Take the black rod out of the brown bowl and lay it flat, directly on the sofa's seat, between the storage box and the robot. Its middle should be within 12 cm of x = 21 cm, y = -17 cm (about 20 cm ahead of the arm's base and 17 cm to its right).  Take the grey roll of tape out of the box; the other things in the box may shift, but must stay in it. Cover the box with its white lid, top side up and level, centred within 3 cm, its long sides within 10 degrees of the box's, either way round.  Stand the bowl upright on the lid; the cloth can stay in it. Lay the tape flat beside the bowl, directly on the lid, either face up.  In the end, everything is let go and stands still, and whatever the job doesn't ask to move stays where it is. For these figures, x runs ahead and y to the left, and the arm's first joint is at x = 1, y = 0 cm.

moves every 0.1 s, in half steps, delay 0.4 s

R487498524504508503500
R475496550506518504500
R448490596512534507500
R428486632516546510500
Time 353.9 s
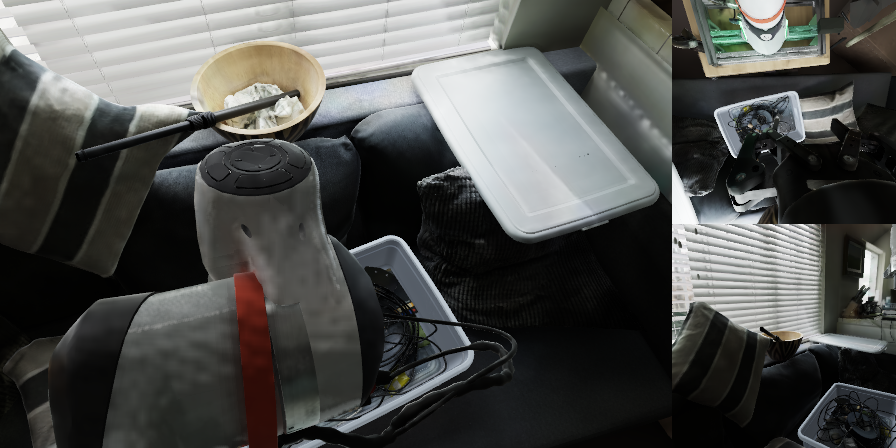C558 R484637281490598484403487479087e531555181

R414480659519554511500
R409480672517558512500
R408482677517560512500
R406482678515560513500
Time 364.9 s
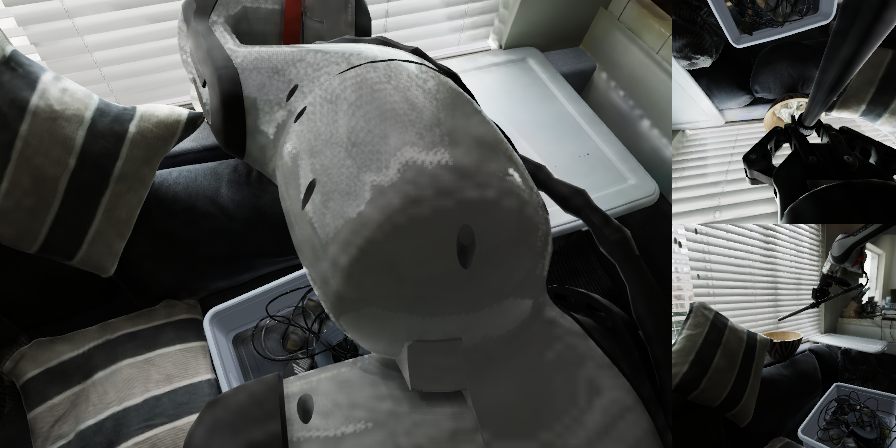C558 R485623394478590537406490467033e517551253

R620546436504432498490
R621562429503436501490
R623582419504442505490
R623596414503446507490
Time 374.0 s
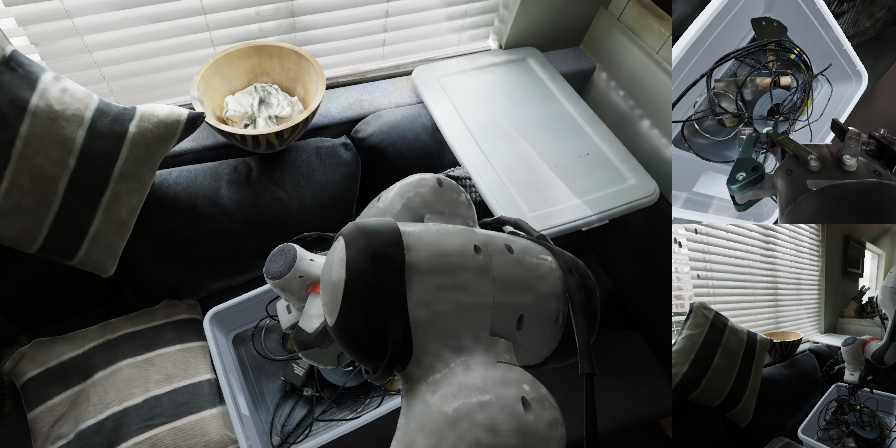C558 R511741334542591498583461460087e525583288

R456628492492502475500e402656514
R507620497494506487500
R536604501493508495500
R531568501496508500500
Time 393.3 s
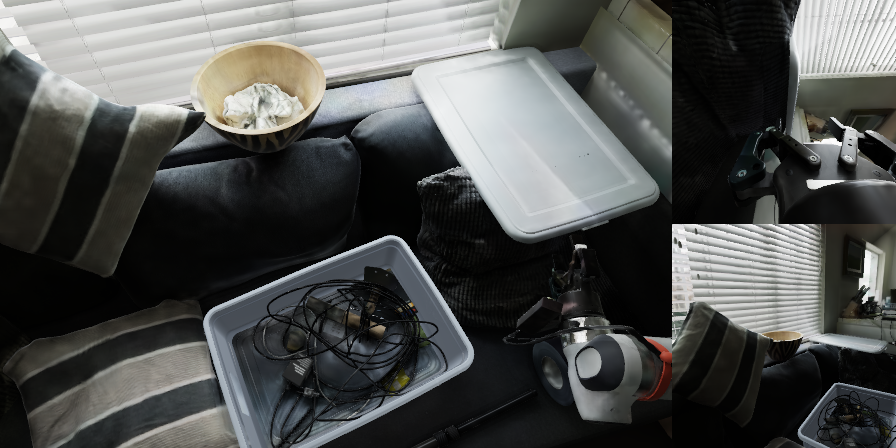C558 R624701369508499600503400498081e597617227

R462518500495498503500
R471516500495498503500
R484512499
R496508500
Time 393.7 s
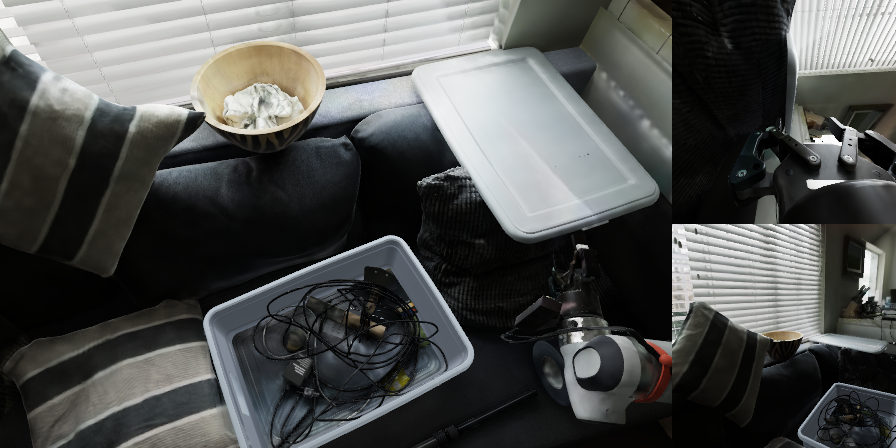C558 R624701369511498599504400497081e597618226

R502506499
R504504498
R504502500
R504502500
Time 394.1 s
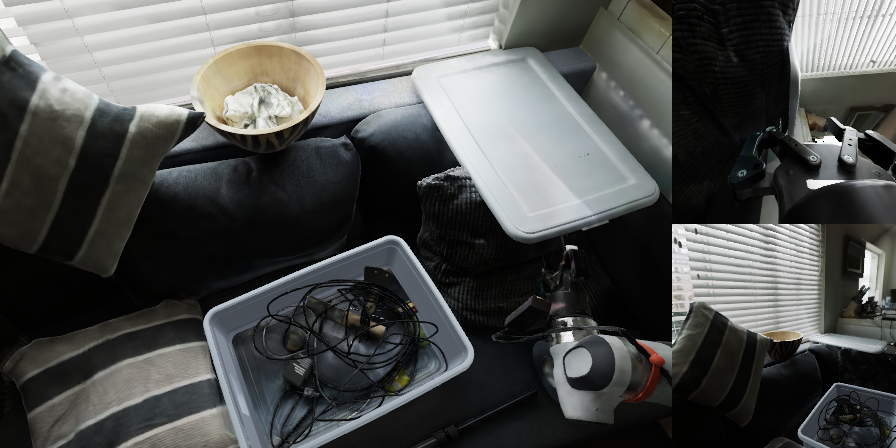C558 R620702369510499599506400498081e597618226

hold
hold
hold
hold
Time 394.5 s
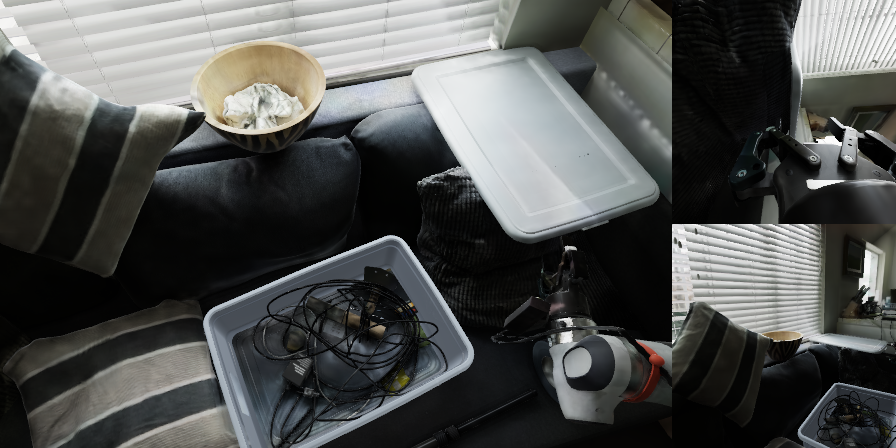C558 R620703369510500600506400499081e597618226

hold
R497502504
R499500503
hold
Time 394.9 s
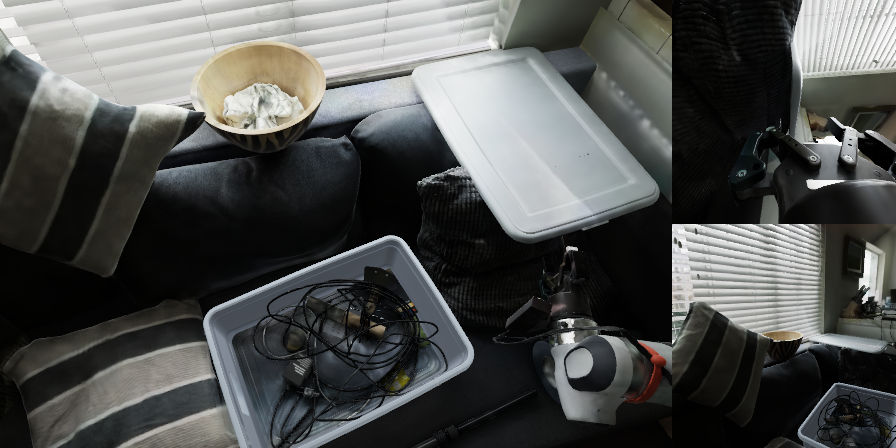C558 R620703368510500599505400499081e597618226

hold
hold
hold
hold
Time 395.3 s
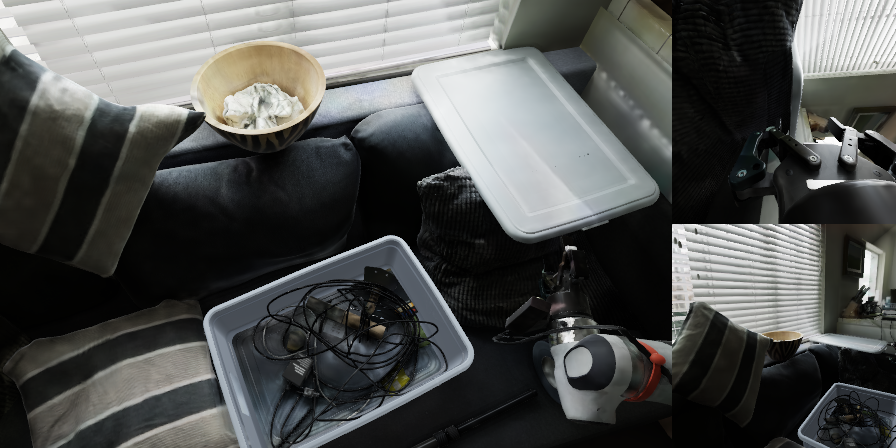C558 R620703369510500600505400500081e597618226

hold
R501502515
R503504530
R505508557502500499494
R506514582503500501494
R510520599503500501491
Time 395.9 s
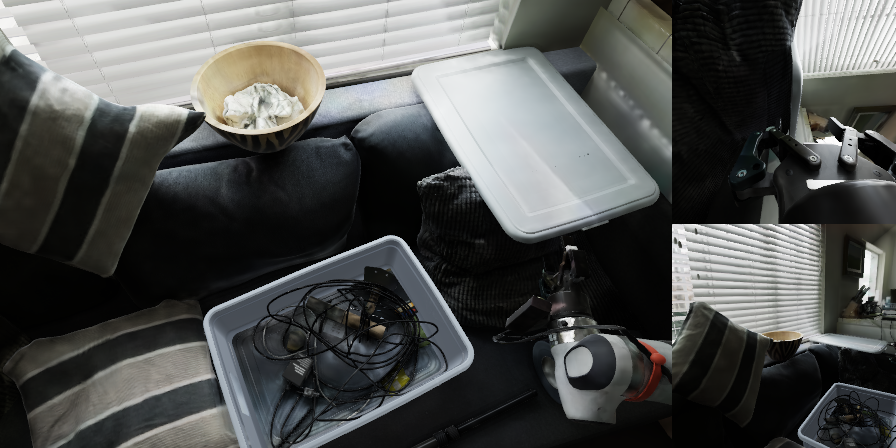C558 R620703369510500600505400500081e597618227

R512526608
R513528578
R514530544504506503500e491540542
R518528514504506503500e497532517
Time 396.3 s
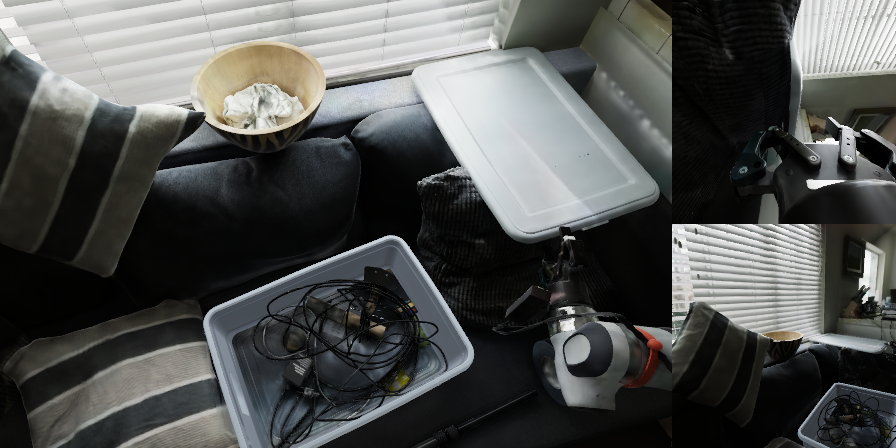C558 R620702376509500600505400499074e596618232

R521526497504506503500
R518518491504506503460
R513514494505506502460
R507510497505504502460
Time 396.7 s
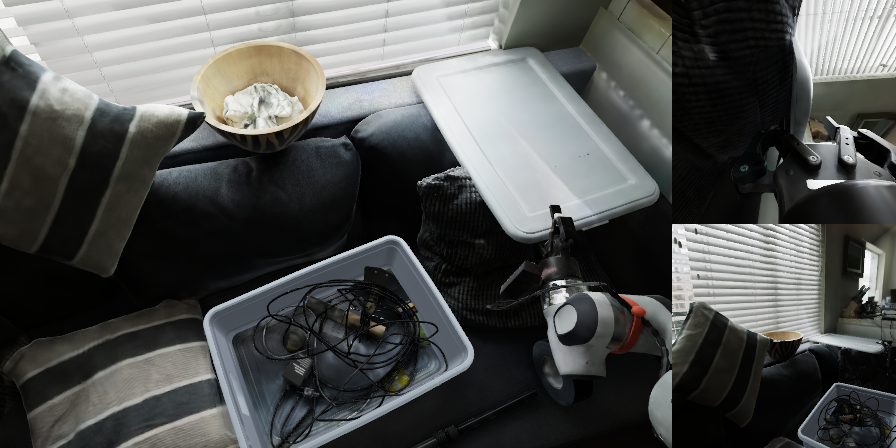C558 R620703388507500600505400500070e594622243

R503508496504504500460
R503504496502502499460
R501498497501502497460
R501494497501500497469
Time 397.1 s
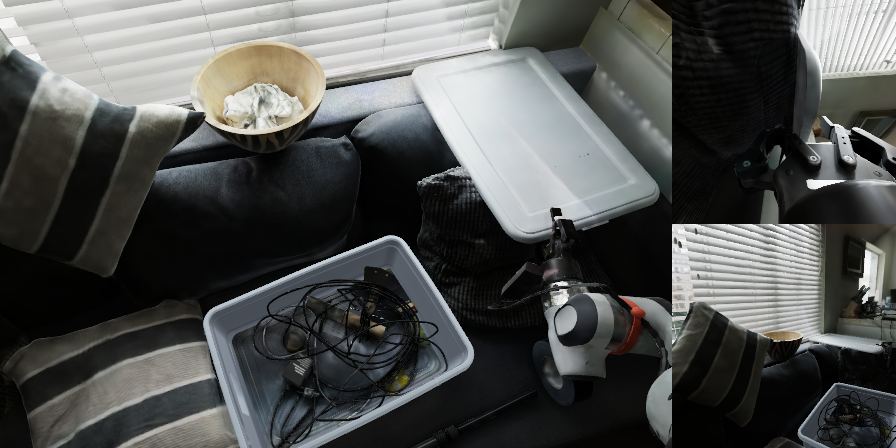C558 R622705388509499600506400499049e594623243

R499494498499500498478
R496502497497500499481
R496502497497500499481
R496502497497500499481
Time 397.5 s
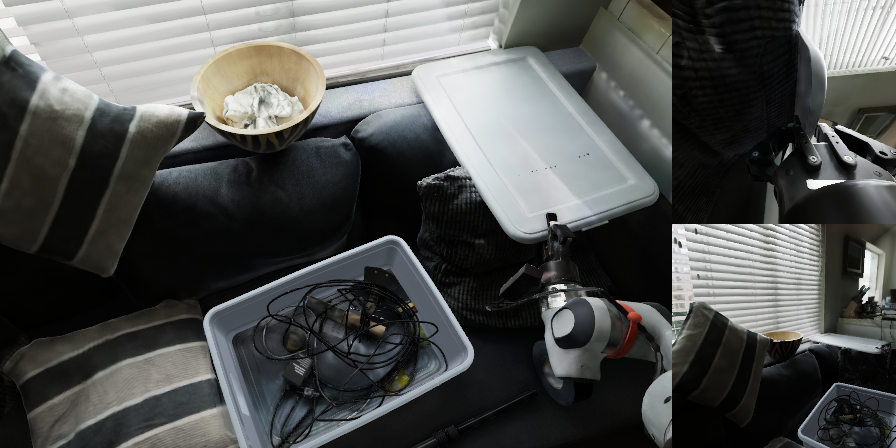C558 R622705387510497599506400496020e594625243

R496502497
R496502497
R496502497
R496502497
R496490497500498500490
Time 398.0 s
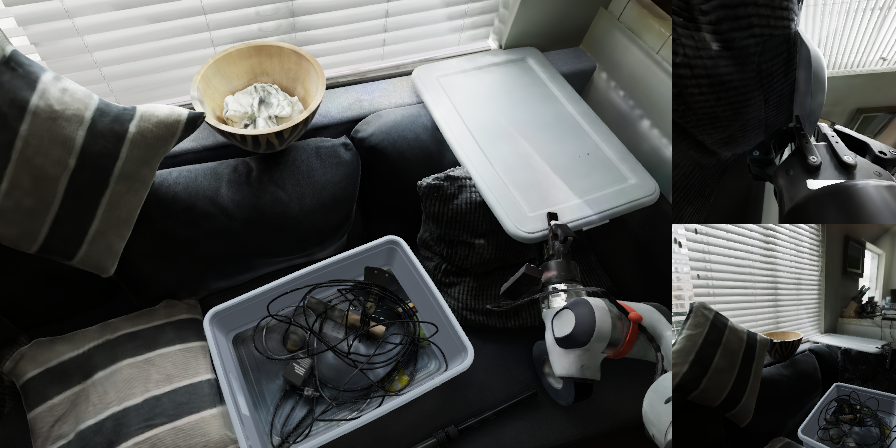C558 R622705387510497599506400497020e595625243

R496476497503498501490
R496452497507498501490
R496428495513498498490
R495400480517498499490
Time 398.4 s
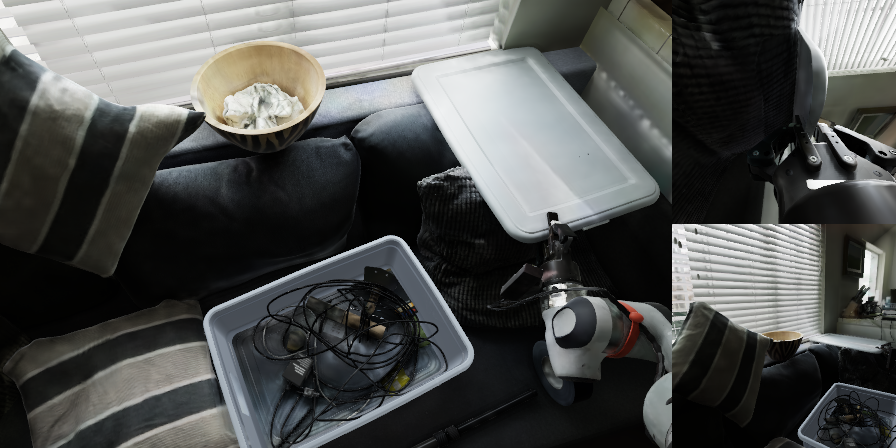C558 R622705387510498599505400497020e595625242

R494378465521498497490
R492360446523498498490e506410437
R490346434525498497490e501398428
R489358439525498497490
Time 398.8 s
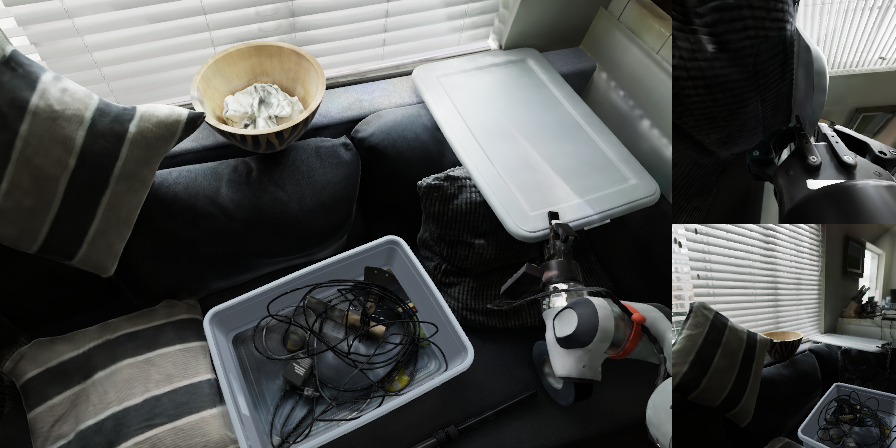C558 R622703387511497599506400496020e595624240

R487374449523496498490
R485404469520496499490
R487424486517496499490
R488438499515496499490
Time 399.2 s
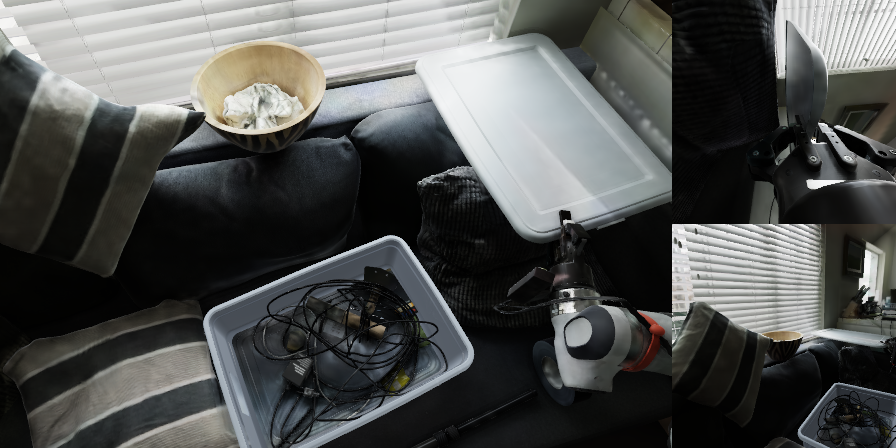C558 R623690378511491599505401491020e596617231

R492442506516498501490
R495442509516498501490
R499442507518498500490
R501446506515498499490
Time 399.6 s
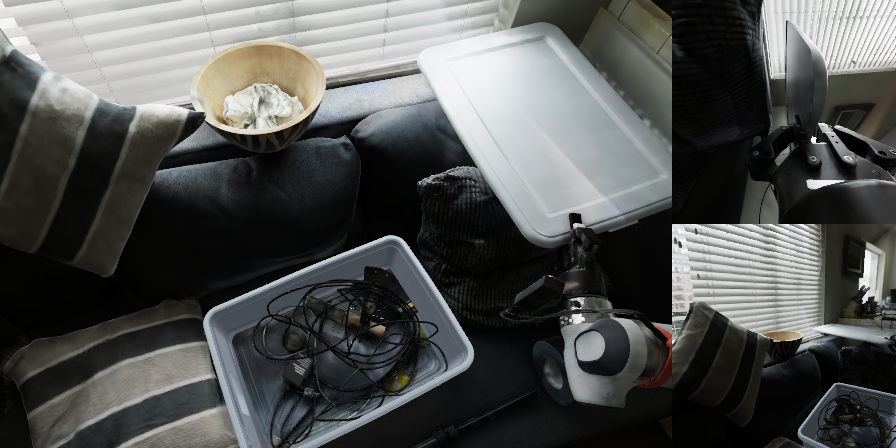C558 R621685373511490599504401489020e596611226

R503458505512498501490
R502474504507498501490
R501488502
hold
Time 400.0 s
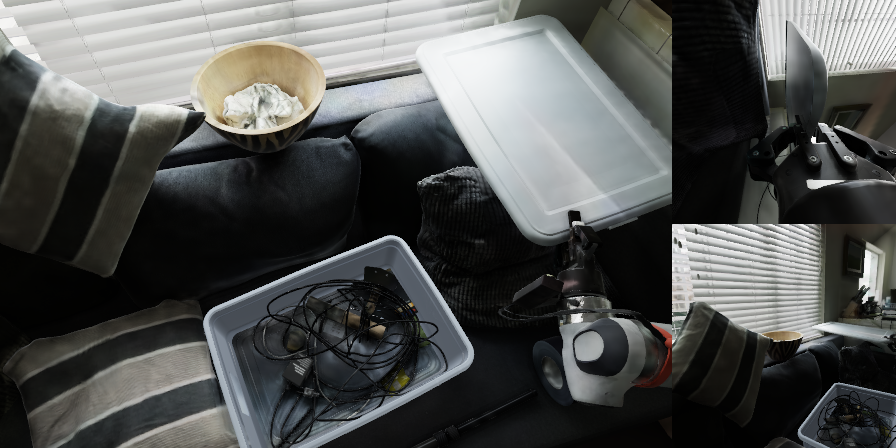C558 R621682374510486599504401486020e596610226

R498506501
R500508500
R501508502
R503506501
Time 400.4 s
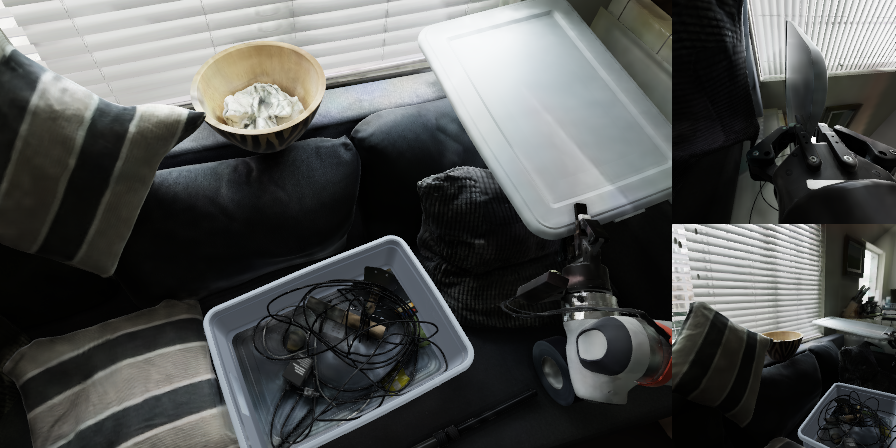C558 R621676374510482598504402482020e596608226

R502504504
R502504504
R502502504
R502502504
